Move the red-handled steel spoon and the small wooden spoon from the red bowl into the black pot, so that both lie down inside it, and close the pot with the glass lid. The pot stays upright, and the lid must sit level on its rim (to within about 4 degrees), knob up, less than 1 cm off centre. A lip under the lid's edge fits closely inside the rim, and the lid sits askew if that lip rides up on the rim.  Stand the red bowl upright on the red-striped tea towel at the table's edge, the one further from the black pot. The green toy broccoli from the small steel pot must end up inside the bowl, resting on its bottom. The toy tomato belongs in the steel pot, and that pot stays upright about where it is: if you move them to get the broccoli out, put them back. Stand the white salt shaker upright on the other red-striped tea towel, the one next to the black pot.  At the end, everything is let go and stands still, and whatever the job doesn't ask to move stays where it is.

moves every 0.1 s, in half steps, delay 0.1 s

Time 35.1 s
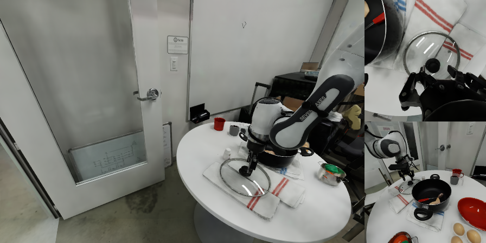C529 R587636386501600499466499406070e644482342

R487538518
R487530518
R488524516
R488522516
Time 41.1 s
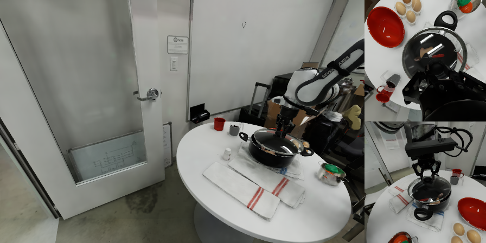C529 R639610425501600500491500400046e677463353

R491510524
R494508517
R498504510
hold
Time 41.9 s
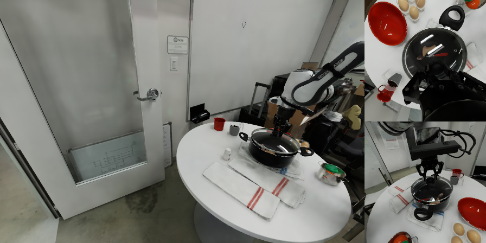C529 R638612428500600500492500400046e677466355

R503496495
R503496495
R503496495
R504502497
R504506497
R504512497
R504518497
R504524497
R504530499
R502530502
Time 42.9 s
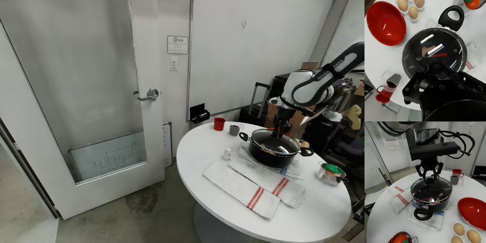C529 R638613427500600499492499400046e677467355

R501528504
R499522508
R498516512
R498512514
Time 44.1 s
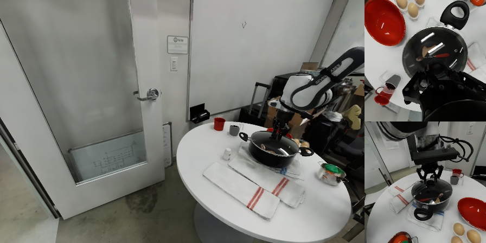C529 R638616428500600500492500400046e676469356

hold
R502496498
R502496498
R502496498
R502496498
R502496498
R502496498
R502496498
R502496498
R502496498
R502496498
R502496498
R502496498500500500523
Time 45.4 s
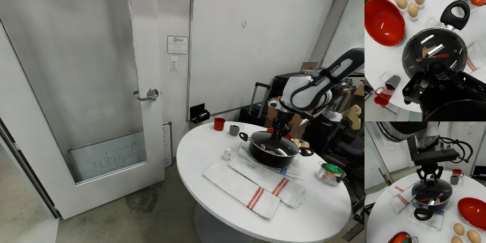C529 R638617428500600500492500400046e676469357

R500496498500500500523
R500496498500500500523
R499498496500498500516
R501504492498498500507
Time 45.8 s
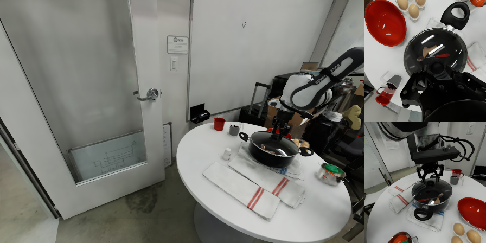C529 R638615429500600501491501400069e676469356

R500510490
R500510490
R499510492
R499508494
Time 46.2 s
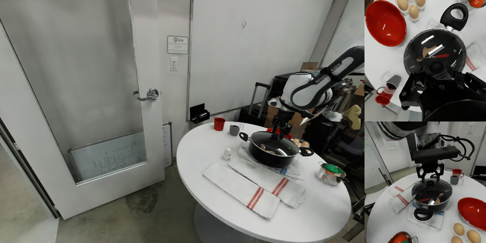C529 R639615428501600500492500400069e676468356

R497506496
R496506499
R496504501
R496480503
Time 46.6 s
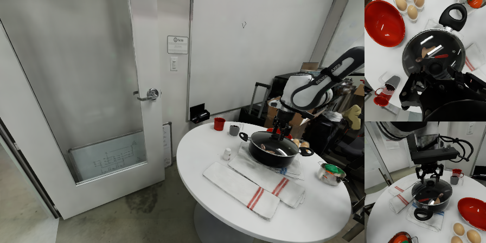C529 R639616427501600500492500400069e676468356

R497454505
R517432491502490502486
R539414476500480500486
R584434439498460500488
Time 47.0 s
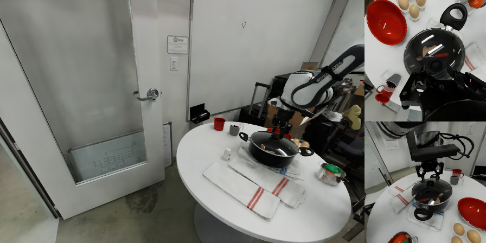C529 R638611428500600501495501400056e679465354

R624458411498442500500
R649484389498430500500
R658498383500424502500
R654504382503424504500
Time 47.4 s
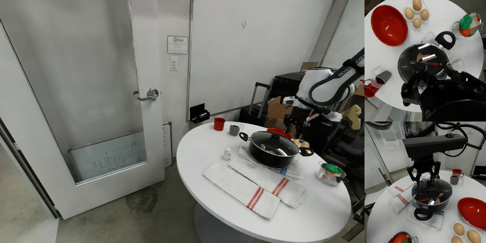C529 R658609416501600499527498404054e688457350

R646506383503424504500
R637512389503426504500
R630518396505426503500
R610526413505432505500
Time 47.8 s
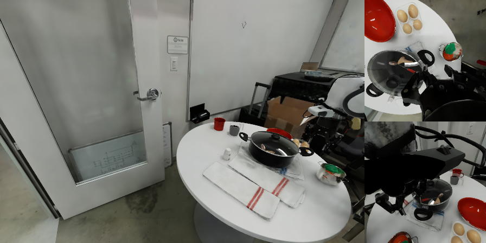C529 R680614399501600498561498421054e699454348

R595532429505438503500
R571532449505448503500
R552534466505456503500
R532530481505468503500
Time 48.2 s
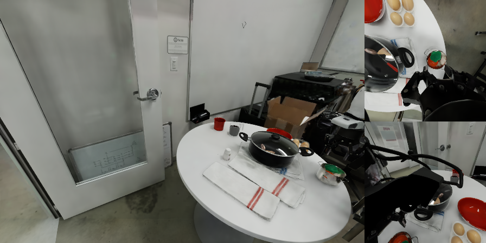C529 R693619389501600498581498441054e705454349

R521524491505476503500
R512514500505486503500
R505506505504492501500
R503500510
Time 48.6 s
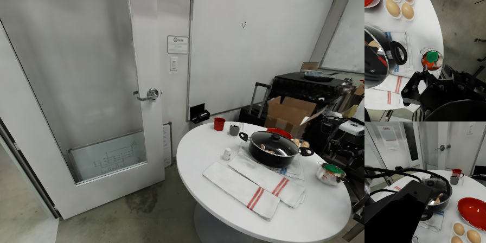C529 R695622386500600498586499449054e706456351

R501498510
R502498512
R504498512
R503500510
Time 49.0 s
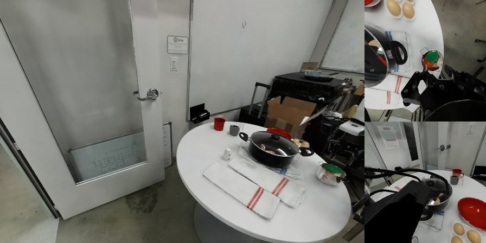C529 R695622387500600499586500449054e706457351

R503500506
hold
hold
hold
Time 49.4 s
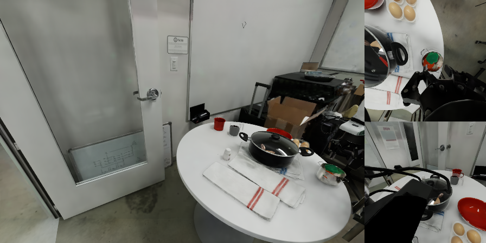C529 R696622387500600500586500450054e705458352

hold
R501520506
R502538514
R502550516
R501558518
R498556516
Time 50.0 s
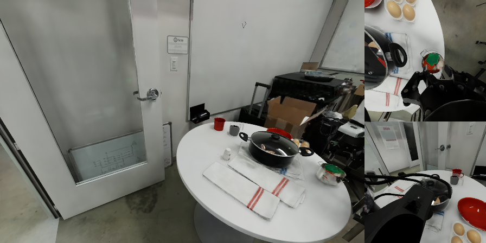C529 R696626388500600500587500450054e705461354

R498552514
R498546512
R500542512
R500536510
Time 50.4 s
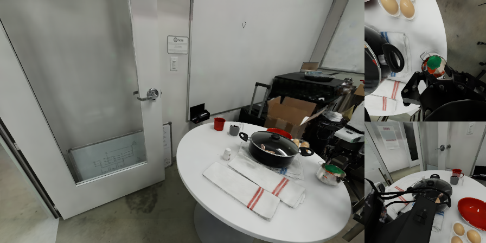C529 R696633389500600500587500451054e703466359

R497530509
R497524509
R497520507
R499514506
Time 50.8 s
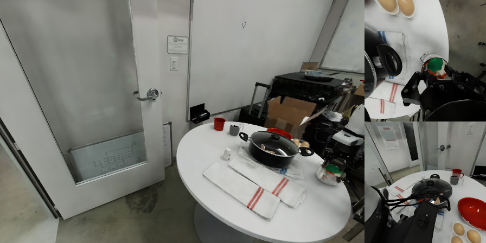C529 R696636389500600500588501452054e702470361

R499510504
R499506504
R499504504
R499504504
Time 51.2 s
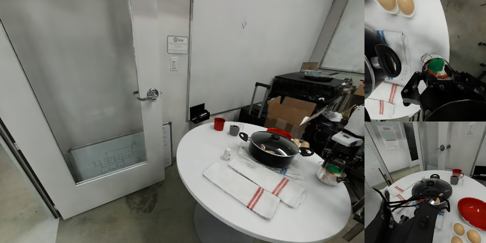C529 R696637390500600500588500452054e702471362

R499504504
R498504502
hold
R500502502500500500460
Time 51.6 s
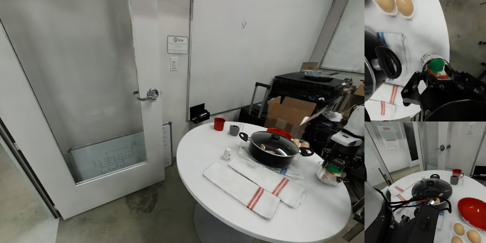C529 R696637390500600500587500450054e702471362

R500502502500500500460
R500502500498500500460
R500502500498500500460
R500502500498500500460
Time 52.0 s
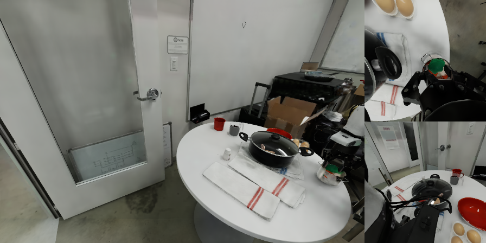C529 R696638390500600500586500450051e702471362

R500502500498500500460
hold
hold
hold
hold
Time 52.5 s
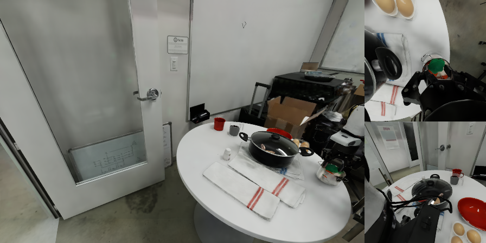C529 R696638390500600500586500450051e702471362

hold
hold
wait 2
R499490496
R499480496
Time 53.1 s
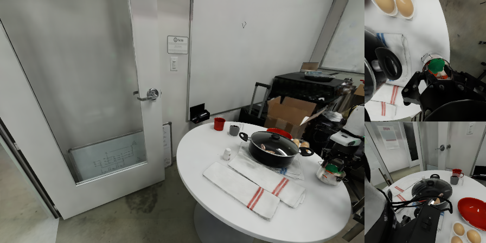C529 R696638390500600500586500449051e703471362

R499468494
R499458494
R499448494
R499438492
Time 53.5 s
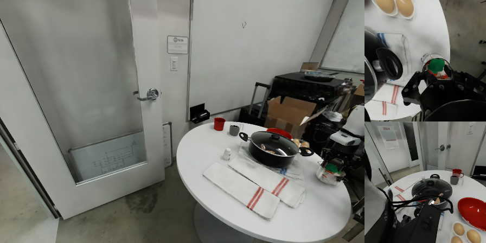C529 R695637391499600500586500449051e704470361

R499416496
R498396498
R492376515500506500490
R489364532500516498490
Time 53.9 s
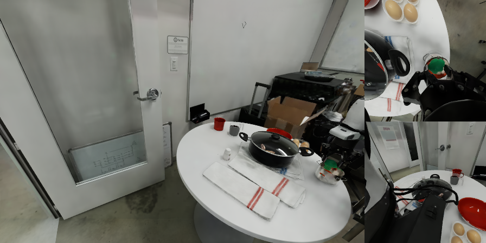C529 R693628394499600500585501448051e707464356

R486384543500540498490
R481410547500562498490
R474442554500578498490
R465468564498586498490
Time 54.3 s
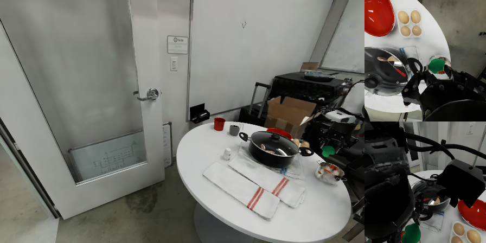C529 R691615404498600501568502427051e709456350

R465482574497588496490
R463490580497590496490
R466498584497590496490
R473504589498592498490
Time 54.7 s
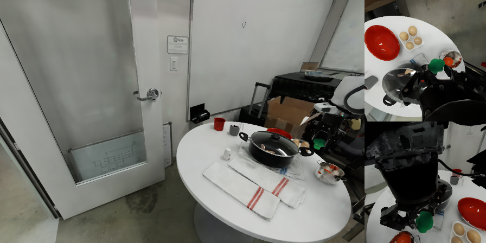C529 R685612415499600501529501404051e704457351

R477508592500592498490
R482512598499592496490
R485514601497592496490
R485516605497592496490
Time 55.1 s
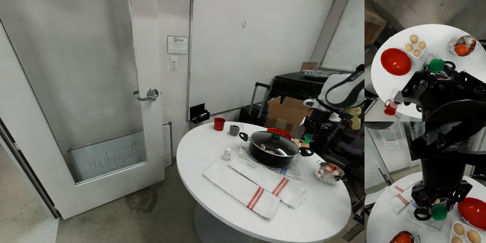C529 R681614429499600501482500402051e698462356

R486518609499592496490
R489520613499590496490
R490524611499590496490
R490524611499592496490
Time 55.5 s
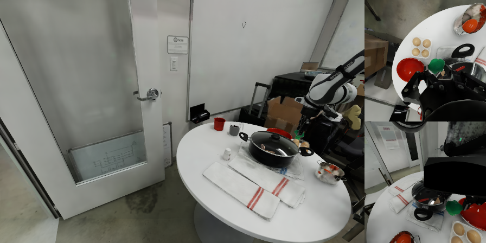C529 R679616444499600500439499421051e692471361

R492530606499592496490
R493534604499592496490
R491548600499578496490
R490558598499564496490
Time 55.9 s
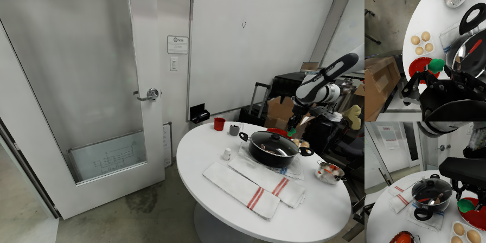C529 R677620457499600499410499456051e687483366

R491570588501540496490
R492578580501522496490
R493570564501510496490
R494560553
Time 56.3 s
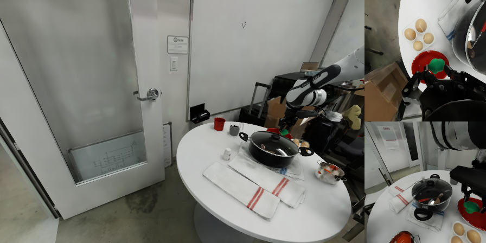C529 R676631467499600499404499472051e685498370

R496546543
R498534539
R499524533
R500518528
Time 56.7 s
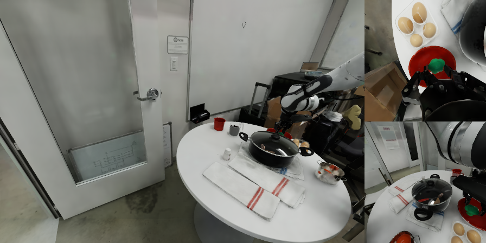C529 R675639471500600499404500472051e685509371

R502512524
R503508520
R504502516
R506496513
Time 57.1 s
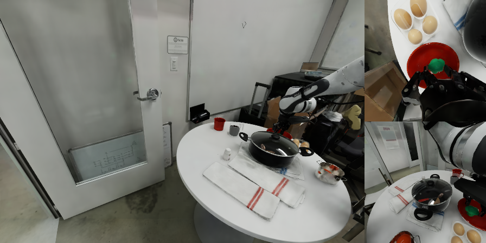C529 R674641472500600499404500472051e685514371

R506492511
R505490509
R505490507500500498517
R505492505500500498517
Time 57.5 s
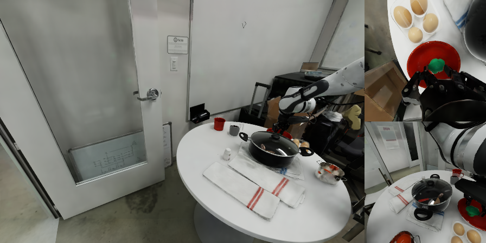C529 R675641473500600500404500472051e685516371

R503496504500500498517
R500500500500500500511
hold
R498502498
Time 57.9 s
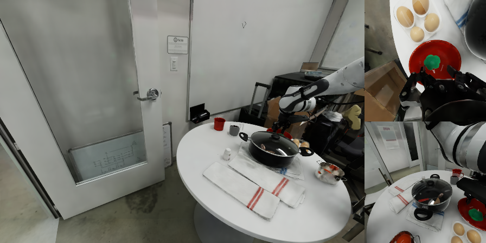C529 R675640474500600499404500473068e685516371

hold
hold
hold
hold
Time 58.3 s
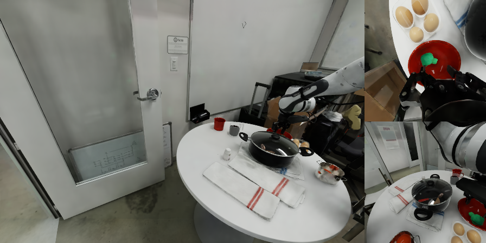C529 R675641474500600499404500473068e685516371

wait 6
R500478500
R500456500
R508436499500500500464
R517420493500502502464
R530434481498510510466
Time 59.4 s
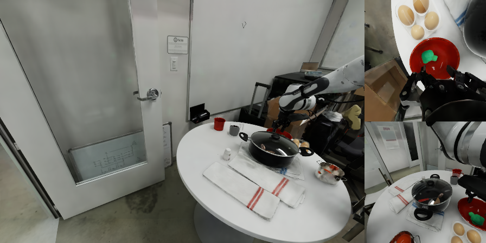C529 R675635477500600501404501473056e686513371

R538450472495520519477
R554476468494528529486
R564492466495534535500
R568502468496536539500
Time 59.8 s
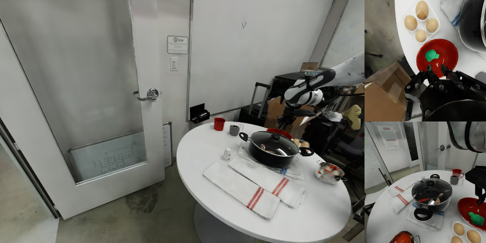C529 R683630475490600500401491486032e691506372

R566504470498538541500
R553504476500536538500
R541502478501532534500
R522502483500526528500
